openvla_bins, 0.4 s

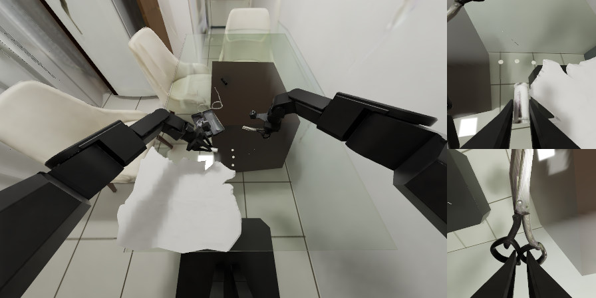R 219 -86 686, 1 48 88, 29 -84 46, 13. L -62 -4 625, 73 48 49, -8 77 -63, 20. Base. Camera 609, 0 -51 -86

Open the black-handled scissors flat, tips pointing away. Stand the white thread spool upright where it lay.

141 141 124 127 147 159 0 131 130 127 137 84 156 20 128 128 128
